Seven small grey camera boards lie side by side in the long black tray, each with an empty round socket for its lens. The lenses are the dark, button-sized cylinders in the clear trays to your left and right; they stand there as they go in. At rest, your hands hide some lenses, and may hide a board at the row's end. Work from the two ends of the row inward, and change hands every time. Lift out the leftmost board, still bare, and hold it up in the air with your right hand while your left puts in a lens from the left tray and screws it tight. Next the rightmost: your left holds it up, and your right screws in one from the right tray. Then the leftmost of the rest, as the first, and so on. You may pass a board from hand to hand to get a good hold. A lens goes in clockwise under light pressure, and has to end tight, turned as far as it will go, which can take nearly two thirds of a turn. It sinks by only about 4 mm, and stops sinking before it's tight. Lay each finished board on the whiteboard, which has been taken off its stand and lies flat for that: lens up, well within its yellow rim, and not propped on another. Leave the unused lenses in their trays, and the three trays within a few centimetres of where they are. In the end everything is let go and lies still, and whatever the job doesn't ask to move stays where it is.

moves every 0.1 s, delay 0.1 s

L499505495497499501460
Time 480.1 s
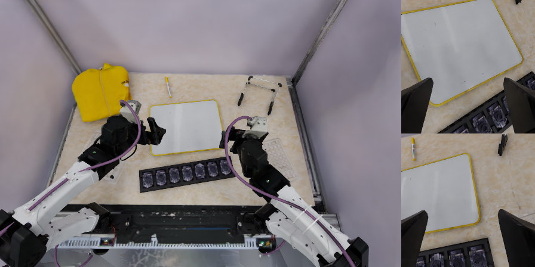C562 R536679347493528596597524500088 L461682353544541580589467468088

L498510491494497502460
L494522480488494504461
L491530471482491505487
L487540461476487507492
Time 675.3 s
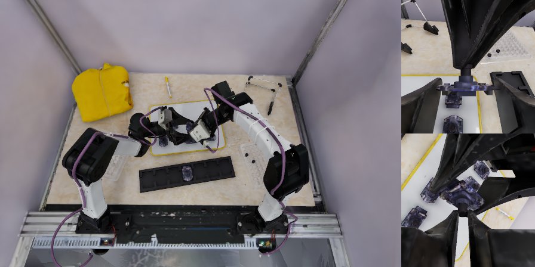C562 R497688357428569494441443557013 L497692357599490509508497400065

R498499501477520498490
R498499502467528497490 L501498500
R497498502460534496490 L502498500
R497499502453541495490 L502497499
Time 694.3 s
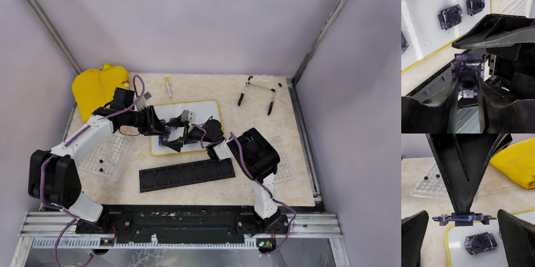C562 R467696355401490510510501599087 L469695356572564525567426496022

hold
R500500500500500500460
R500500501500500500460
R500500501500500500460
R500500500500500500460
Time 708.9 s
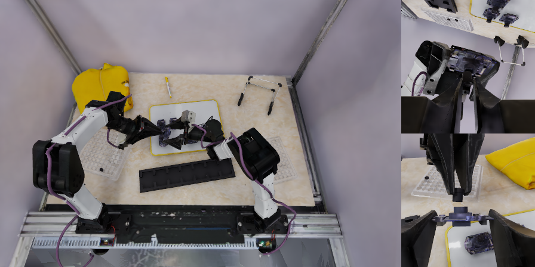C562 R467696355401490510510501599065 L464693354574567493486526596013

L500499504
L500499504
L500499504
L500499504
L500499503
L500501502
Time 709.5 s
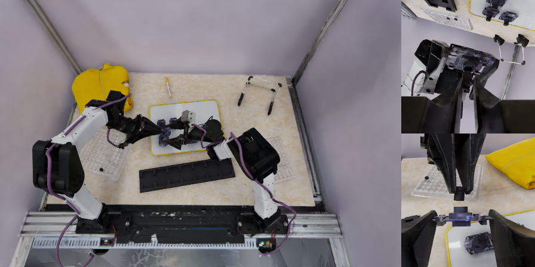C562 R467696355401490510510501599065 L464692354574567494486525596013

L500503501
L500503500
L500503500
L500503500
L500503500
L500503500
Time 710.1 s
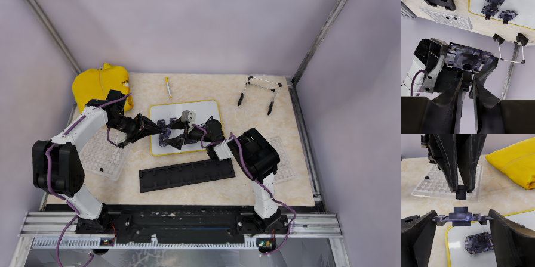C562 R467696355401490510510501599065 L464692355574567494486525596013

L500502500
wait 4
L500501500
L501502500
L503504499
L504506499
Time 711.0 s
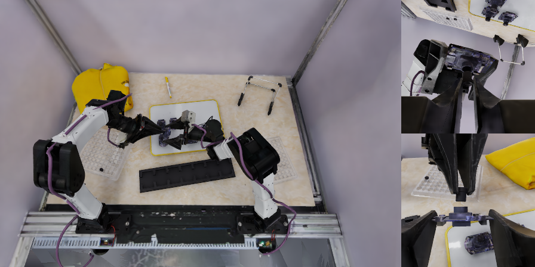C562 R467696355401490510510501599065 L464693355574567493486525596013

L505507499
L504508499
L504509498
L504509496
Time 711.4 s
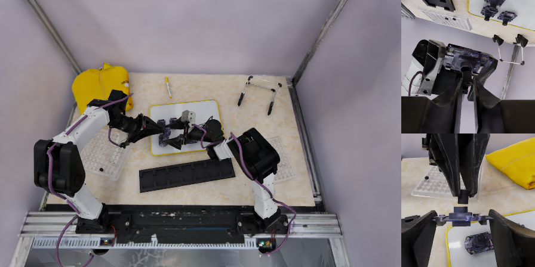C562 R467696355401490510510501599065 L465693355574567494485525596013

L504509495
L503509494
L503509493
L502509493
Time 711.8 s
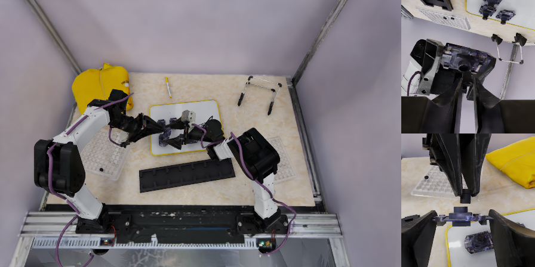C562 R468697355401490510510502599065 L465693356574567495485524596013

L502509493
R499497499 L502508493
R499496500 L502506495
R499495500 L502502497
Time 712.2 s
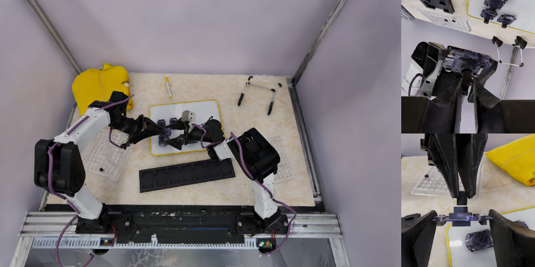C562 R468697355401491511510503599065 L466695355573568494485525596013

R499496500
R499496500
R499496500
R499496500
R499496500 L501499500505504499490
R499496500 L501500500509508499490
R499496500 L501500501518516498490
R499496500 L501500502524523497490
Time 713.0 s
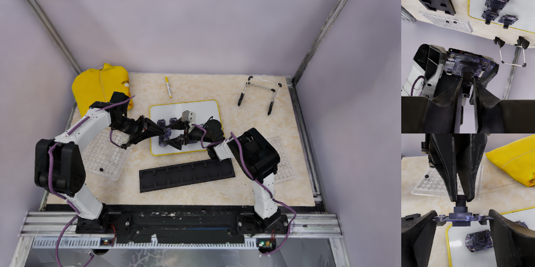C562 R468697355401491510510502599065 L466695355573568494488522597013

R499496500 L502500503534531497490
R499496500 L502499503541538496490
R498496499 L502499503548544496490
R498496498 L503499503553548496490
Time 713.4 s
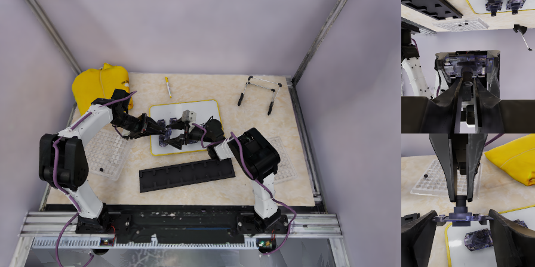C562 R468698356401491511511503599065 L466695356574567494514493599013

R498496498 L503499502557551495490
R498496498 L504498501559553495490
R498496498 L505498500560554495490
R498497498 L505499500560554495490
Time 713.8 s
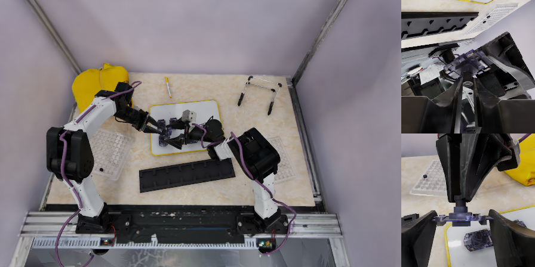C562 R468697356401491512511503599065 L467695356575566492552449569013

R498497498 L506499499561554495490
R498498499 L506499500561554495490
L506499500561554495490
L507498501560554495490
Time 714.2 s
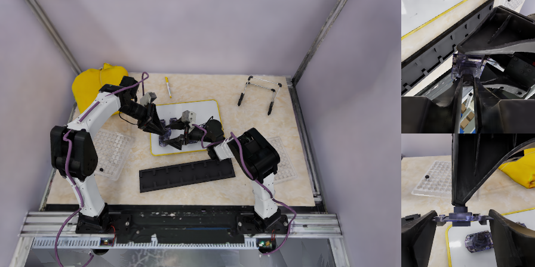C562 R468697355401490510510502600065 L468694355575566491567425504013

R500499502 L507498500561555495490
R500497503 L507497501563556494490
R500495503 L507495500564556494490
R500495504502502501490 L507494500565556494490
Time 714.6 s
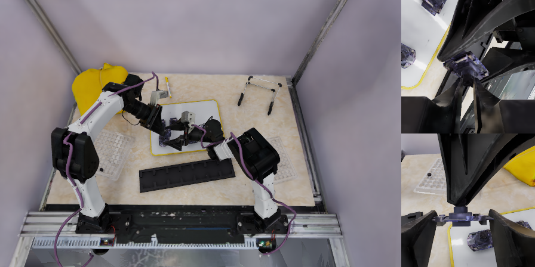C562 R468698354401491509508502600065 L468695354574567489548437439013

R500495504 L506495499564556493490
R501496504 L506496499563557493490
R502496506 L507497500563558492490
R503496506 L507497500564558492490
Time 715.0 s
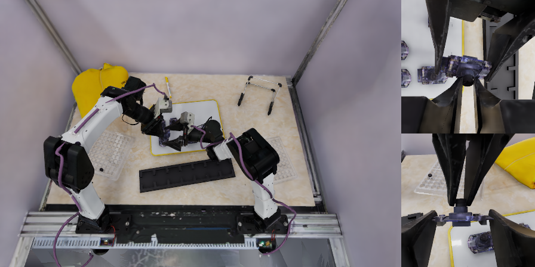C562 R467698354401491508508501600065 L467694353572569490505481402013

R503496506 L507497500560555492490
R502497505 L506498499556553493490
R502497504 L506498499547544495490
R502497503 L506498498539538496490
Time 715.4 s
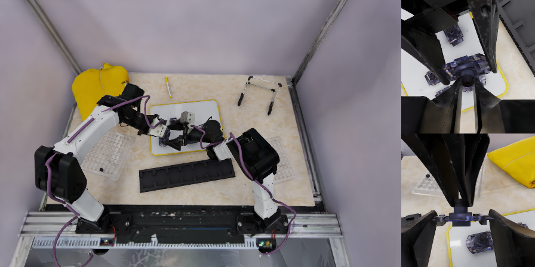C562 R467697355401491510510501600065 L467695353572569492460532414013

R502497501 L506497497526526497490
R501497500 L505497497517518497490
R500497499 L505497496510511498490
R500498498 L504497495506508498490
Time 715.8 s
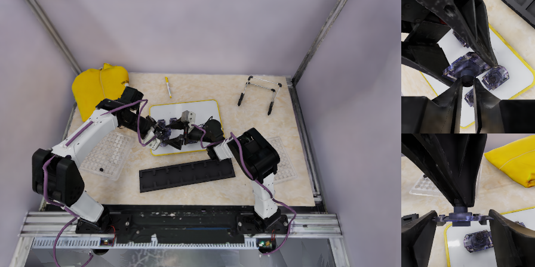C562 R468697356401491511511501599065 L468695354572569493444551434013

R499498498 L503497494504506498490
R499498498 L503497494503506498490
R499498497 L503497494502505498490
R499498497 L503497494501504498490
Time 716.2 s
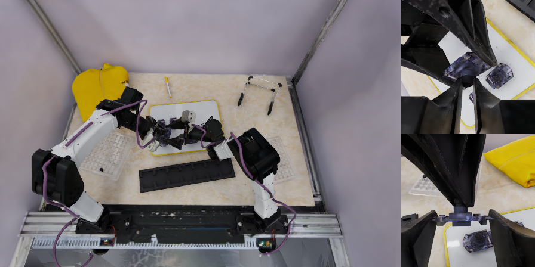C562 R468697356401491511511501599065 L468695354572570493442553438013

R499499497 L504497494501503498490
R499499497 L504497494500503498490
R499499497 L503498494500503498490
R499500497 L503498494500503498490
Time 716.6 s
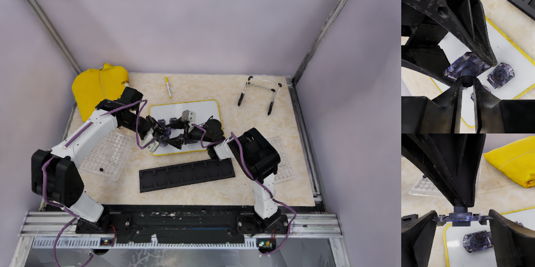C562 R468697356401491511511501599065 L468695354572569494442554439013

R499500498 L503498495500502498490
R499500498500499500524 L503498495
R499500498499499500524 L503499495
R499500499499500500523 L503499495
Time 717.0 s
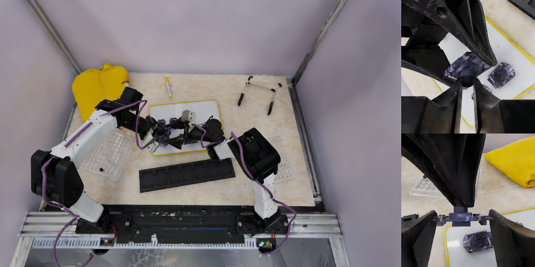C562 R467695356401489510510499599075 L469695353572569492441555441013

R503515499495501498500 L499495502
R506532502491502494500 L496494507
R506534503491503494500 L496494507501497500490
R506533503491503494500 L496494507
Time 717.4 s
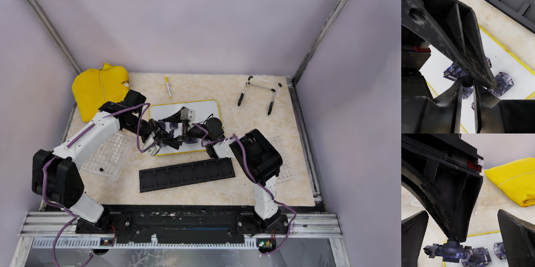C562 R466688354401484507508494599087 L471696350572568489439555442013

R504530503492502495500 L496495506
R502523503494502496500 L497495505
R505512503496501498500 L498494504
R509504502 L497493504500498500490
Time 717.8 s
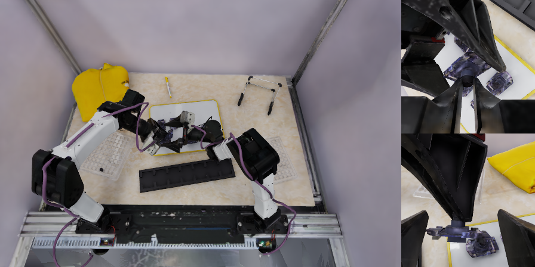C562 R467696354401489509509500600087 L470695351572568490440555441013

R516500500 L495492503499497500490
R522499497 L493492502497497501490
R534495494501502499500 L492493500496497501490
R543488492502504498500 L492492499496497501490
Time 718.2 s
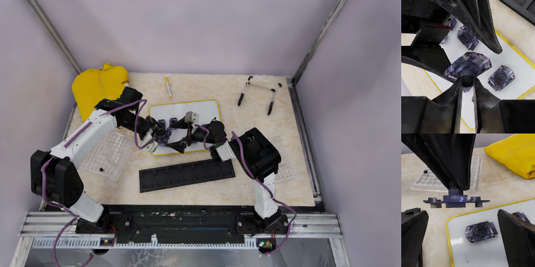C562 R472701355401493513513506599087 L468693353573568492442555440013

R558477490502511495500 L495500499496497504490
R567467492502517492500 L498506500496496507490
R578466492500524487500 L505515506499495515490
R583473494496529483500 L508525511501494523490
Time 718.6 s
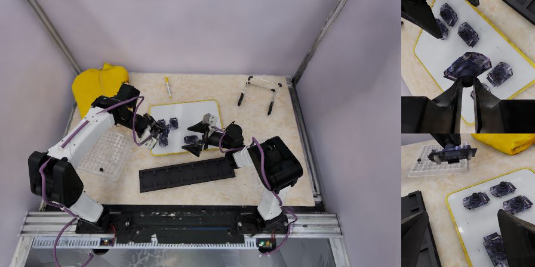C562 R492698353404500528528510596087 L467690354572569493444552436013

R589485494490534479500 L513537516502492531490
R593498493485536477500 L513546521503490537490
R592510491480536476500 L510549527505487540490
R589517488477534477500 L507548530507486541490
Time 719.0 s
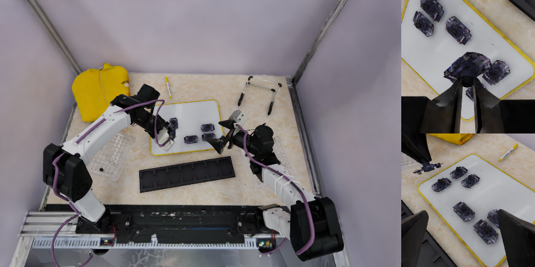C562 R520685352422513561562504579087 L474698355553585495434537435013

R575514489479528480500 L502546528507486540490
R563506489483523483500 L498545524507487539490
R539503490489514488500 L493542517505490534490
R522499492494507491500 L489540511503492529490
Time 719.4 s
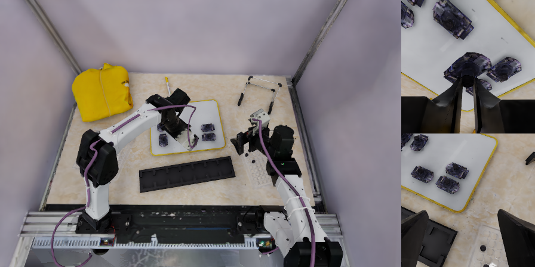C562 R544689350450539577585505552087 L481711363524597503431519430013

R508495495499501495500 L485535505500495522490
R502489498503499496500 L485530502499497517490
R499483502505497498500 L487527500498498514490
R498480503507497498500 L490525499498500512490
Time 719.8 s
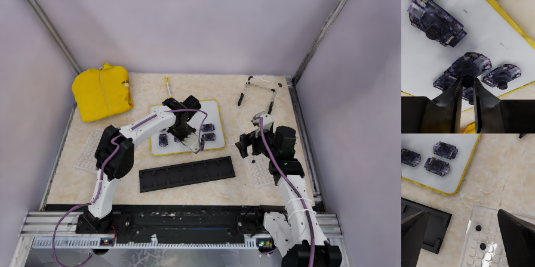C562 R549693348457548576588505547087 L480720364507600502432506427013

R498479504507497499500 L492522500499500510490
R497479504508497499500 L492520499499501509490
R497481504507497499500 L493514499500501508490
R497487502505497500500 L493511500501501507490
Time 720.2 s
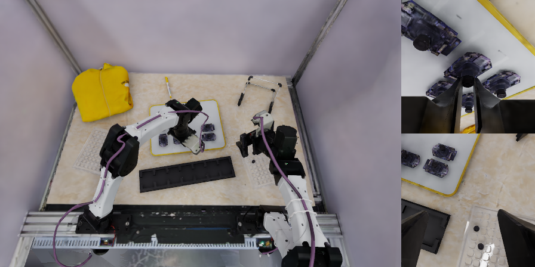C562 R549690348457547577588503547087 L479725364503600500433501426013

R498493502503498500500 L493509500501501507490
R498498501 L493509500501501506490
R498499500 L494509500501501506490
R498499501 L494509500501501506490
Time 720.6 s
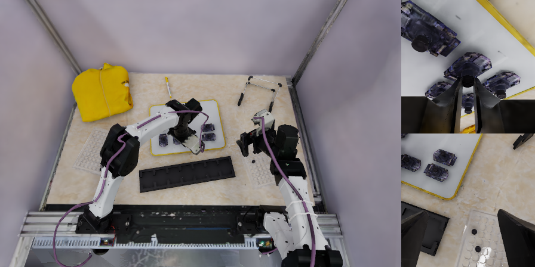C562 R549688348456545578587501549087 L478725364502600500433501426013

L494509500500501506490
L496508499500501505490
L498504498500501503490
L499501498
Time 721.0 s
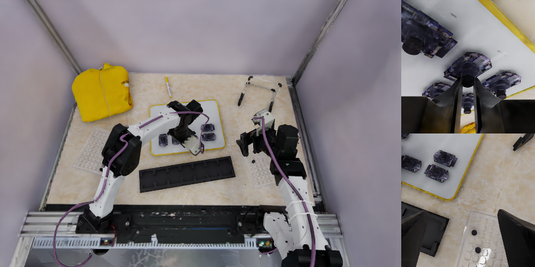C562 R548688349456544578587501549087 L477727365497600501433499426013

L499502498
L499501498
R500502499 L499501498
R500502499 L499501498
R500502499 L499501498
R500502499 L499501498
L499501498
R500502499 L499501498
R500502499 L499501498
R500502499 L499501498499500500528
R500502499 L499501498499500500528
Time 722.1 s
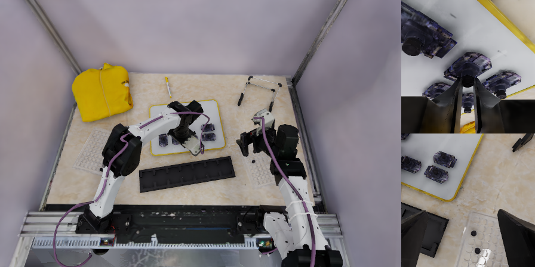C562 R548687349456544578587500549087 L477727365497600502432499426014

R500502499 L499501498499500500525
R500502499
hold
hold
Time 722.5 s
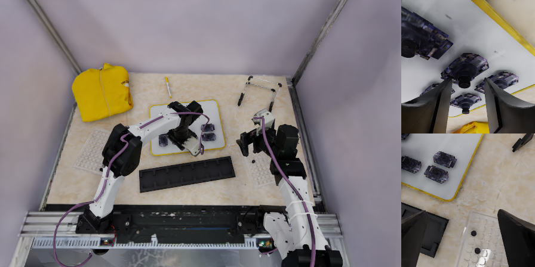C562 R548687349456544578587500549087 L477727364496600500432498426040

R500502500
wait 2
L502496501501500499500
L502492502502500498500
L502483503503500497500
L503475504505500495500
L497465503507498494540
L492455501508496493540
L478448497510492493535
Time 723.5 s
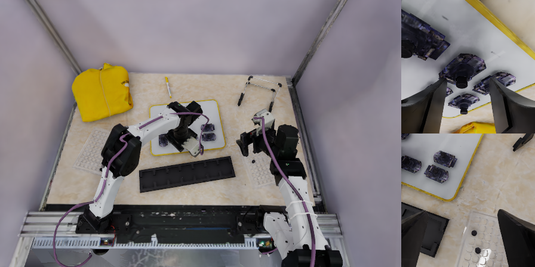C562 R548688349456544578587501549087 L476726363496600500432498426065

L466447495510487493509
L447454490508481495505
L437460489507477496500
L431465486507475497500
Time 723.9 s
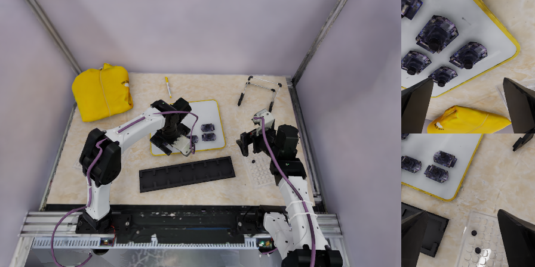C562 R548688349456544578587501549087 L464714358499600503440502420087

L429466484507474497500
L431467484507475498500
L432468484507476498500
L439473484505479499500
